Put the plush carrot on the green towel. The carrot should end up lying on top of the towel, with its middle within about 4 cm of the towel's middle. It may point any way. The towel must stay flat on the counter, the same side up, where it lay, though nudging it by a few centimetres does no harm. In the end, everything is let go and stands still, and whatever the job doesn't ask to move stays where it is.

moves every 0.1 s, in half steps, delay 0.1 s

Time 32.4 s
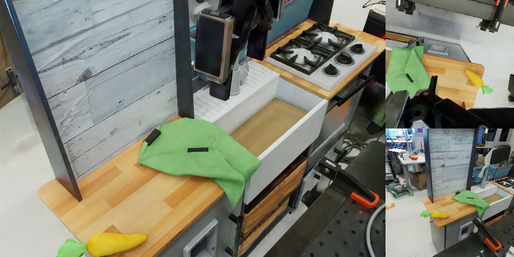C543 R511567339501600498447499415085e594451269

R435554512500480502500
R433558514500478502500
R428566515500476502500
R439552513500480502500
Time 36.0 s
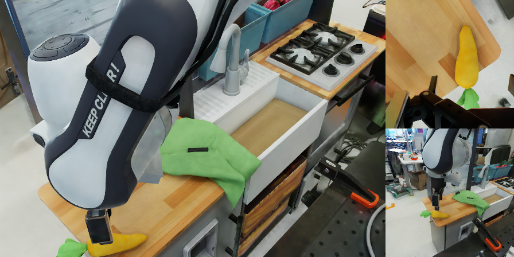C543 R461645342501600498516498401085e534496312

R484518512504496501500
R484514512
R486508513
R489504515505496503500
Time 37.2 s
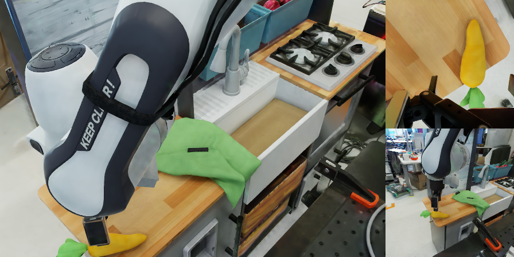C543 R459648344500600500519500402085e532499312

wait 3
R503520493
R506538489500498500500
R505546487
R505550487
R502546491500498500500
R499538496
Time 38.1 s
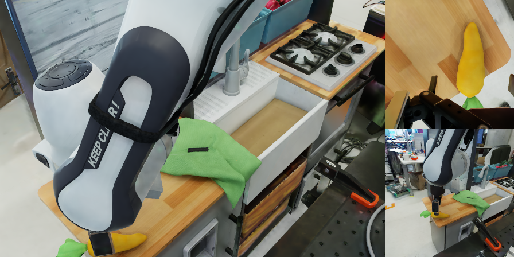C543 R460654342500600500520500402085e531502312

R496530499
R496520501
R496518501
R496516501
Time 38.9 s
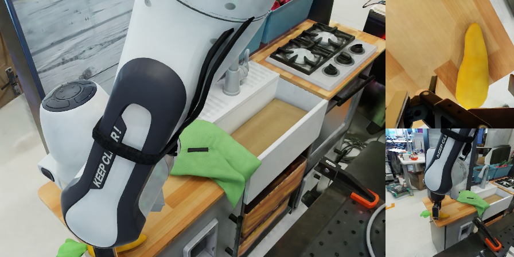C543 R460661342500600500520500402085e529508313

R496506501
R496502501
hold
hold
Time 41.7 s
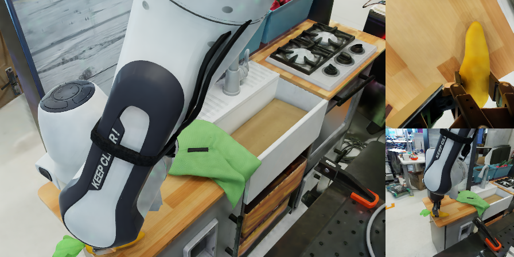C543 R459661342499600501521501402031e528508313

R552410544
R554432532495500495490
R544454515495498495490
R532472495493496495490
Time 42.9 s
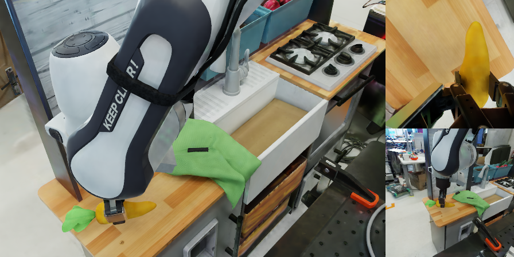C543 R465647349500600500521500402031e536497315

R497504497
R495504497
R496504499
R496504501
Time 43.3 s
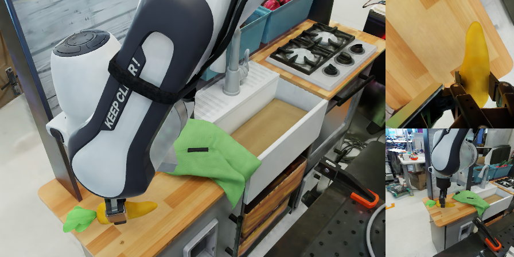C543 R465647349500600499521499402031e536496315

R496504501
R496504501
R496504501
R497504503
R509500523502502500490
R524498544502504500490
R539494567502508500490
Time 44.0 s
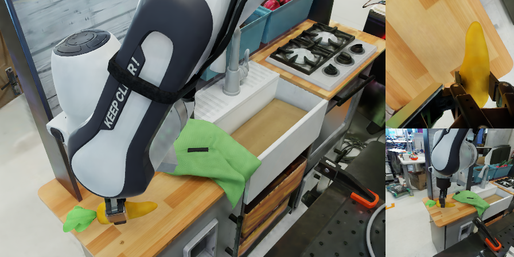C543 R466647349500600499520499402031e536496316

R551492585500508500490
R554488589500508500490
R554486589500508502490
R553486587500508500490
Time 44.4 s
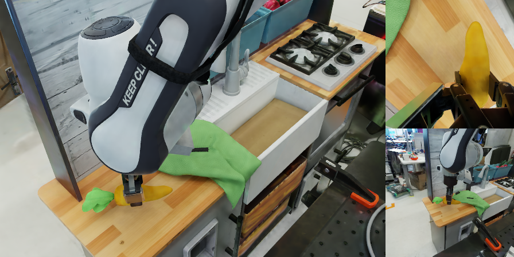C543 R473647360501600500516499401031e539496319

R550486579500508500490
R548488580500508500490
R550490581500506500490
R550492579500506498490
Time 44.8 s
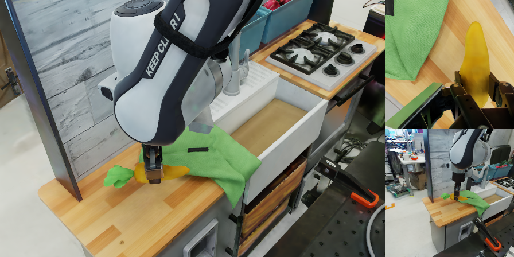C543 R481646372500600500511500401031e544496324

R550498581500506498490
R550504583500508498490
R548510582500508500490
R546522582498508500490
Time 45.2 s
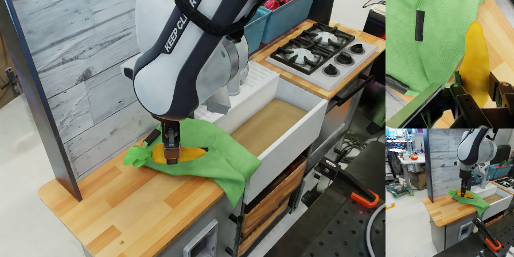C543 R489645383500600500507500400031e549497328

R546534584498506500490
R542540581
R527534560500504500490
R519540549
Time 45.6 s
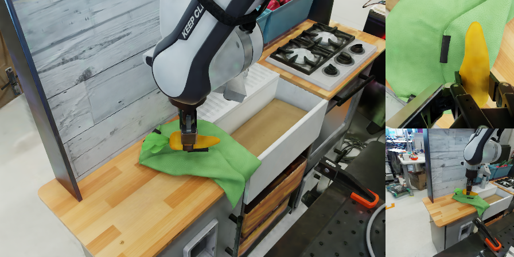C543 R496647393500600500504500400031e552499332

R510542539
R507542535
R507540535
R507534531
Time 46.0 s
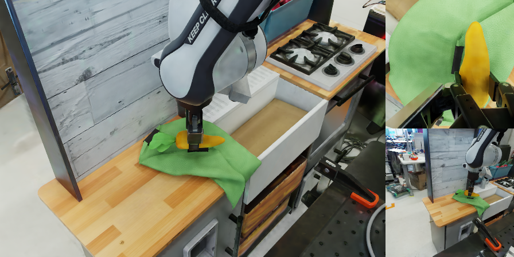C543 R499652398500600500503500400031e553504335

R506530527
R503528524
R502528520
R502528518
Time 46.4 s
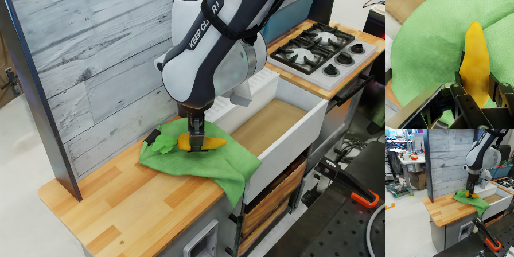C543 R500655400500600500503500400031e553508337

R502528518
R502526518
R502520518
R501516516
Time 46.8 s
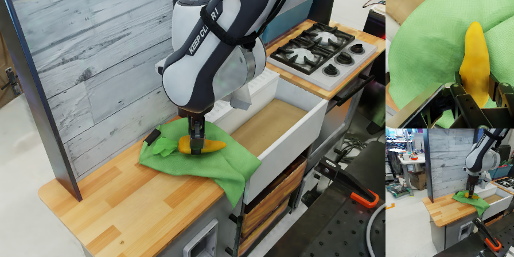C543 R500658400500600499503499400031e553510337

R501512516
R501508516
R501508516
R501508514
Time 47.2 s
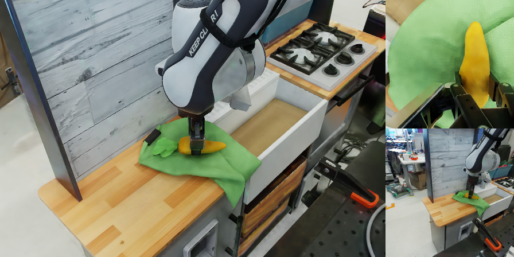C543 R500659401500600499503499400031e553511338

R501508512
R502508508
R499504504
R498502502
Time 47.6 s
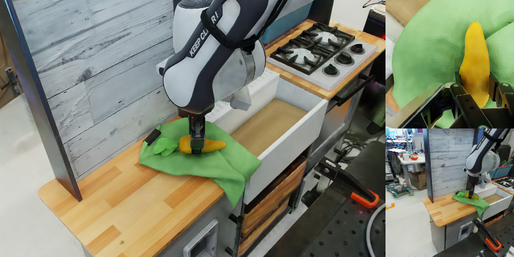C543 R501660402500600500503500400031e553512338

hold
hold
hold
hold
R502498498500498498540
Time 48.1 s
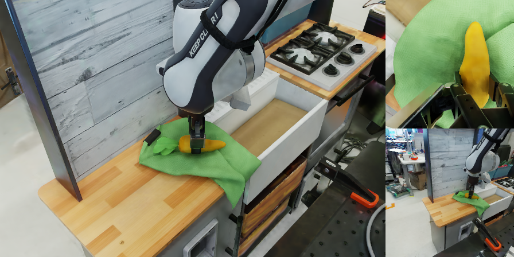C543 R501660403500600500503500400031e553513338

R502498498500498498540
R502496498500500498540
R502494498500500498540
R502476498500500500535
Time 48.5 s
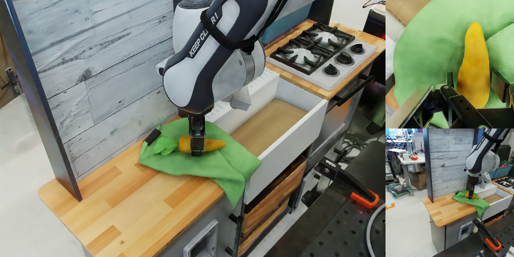C543 R501660403500600500503500400054e553513338

R502456498500500500526
R505416493500500500517
R510382488498500498508
R524358470
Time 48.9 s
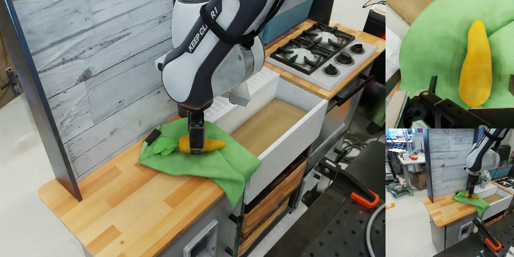C543 R500656404500600501503501400085e553510338

R538348455
R539384453
R538426455
R529462461
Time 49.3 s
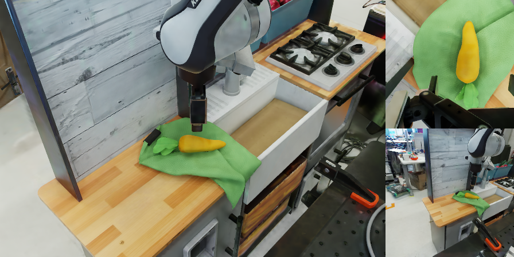C543 R501639404500600501503501400085e556498334

R522486467
R515492472
R512490479
R507486486
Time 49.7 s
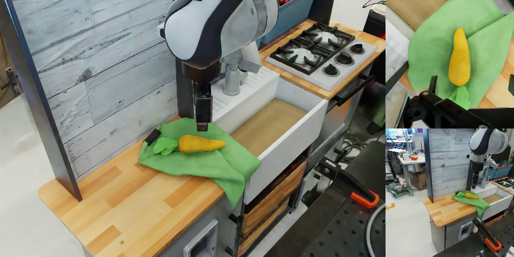C543 R503637400501600499503499400085e558494333

R505486493
R501488496
R500494498
hold
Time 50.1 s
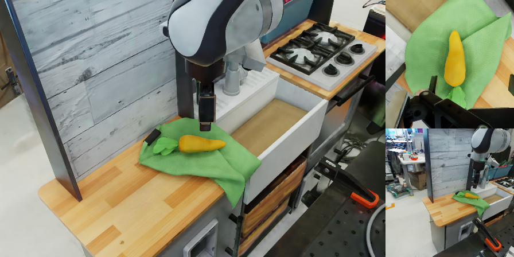C543 R505635399501600499503499400085e559492332

R497504503
R495506503
R497506505
R497506505
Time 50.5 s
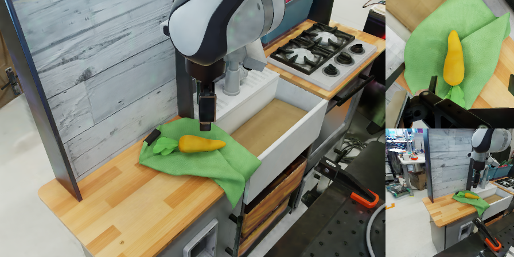C543 R505635399501600499503499400085e559491331

R497506505
R497506503
R498506502
R498506502
R498506502
R499504504
R497502505
R497500505
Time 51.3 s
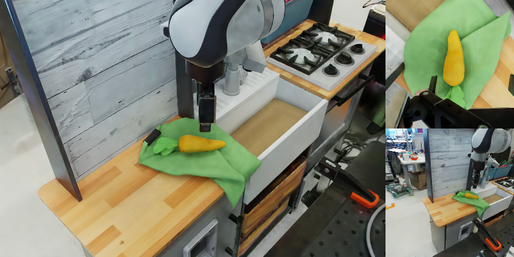C543 R505635398500600499503499400085e559491332

R497500505
R497500505
hold
hold
hold
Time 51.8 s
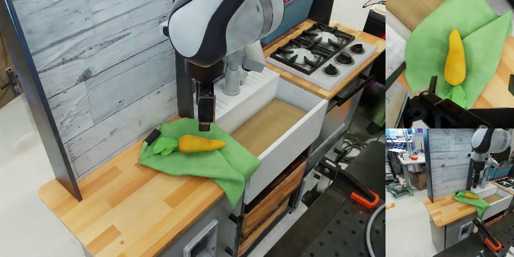C543 R504635399500600499503499400085e559492332

hold
hold
hold
hold
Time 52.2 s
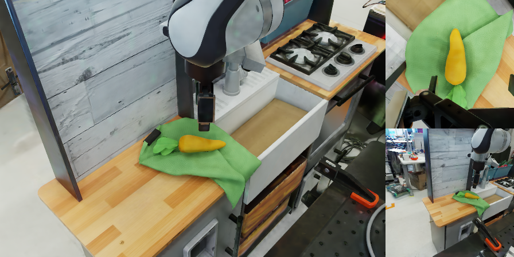C543 R504635399500600499503499400085e559492332

done
